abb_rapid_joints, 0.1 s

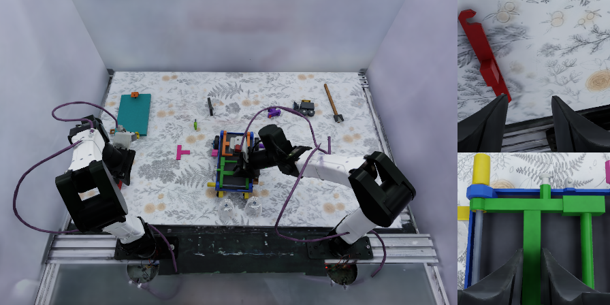R joints 42 90 46 5 -39 -26, 227 21 88, 4 86 -50, 100 -6 -2, 14. L joints 25 86 60 -62 9 38, 208 397 73, 10 -12 -99, -22 -97 10, 35. Camera -194 36 937, 50 1 -86, 0 -100 -1
T_ROB_R: MoveAbsJ [41.7,89.5,45.9,4.8,-38.7,-25.5], vmax, fine, tool0;
T_ROB_R: g_MoveTo 13.7;
T_ROB_L: MoveAbsJ [24.9,86.1,59.6,-62.0,8.7,37.5], vmax, fine, tool0;
T_ROB_L: g_MoveTo 35.4;

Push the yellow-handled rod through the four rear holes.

T_ROB_R: g_MoveTo 0.0;
T_ROB_L: MoveAbsJ [26.1,90.1,62.7,-62.8,2.6,33.4], vmax, fine, tool0;
T_ROB_L: g_MoveTo 36.3;
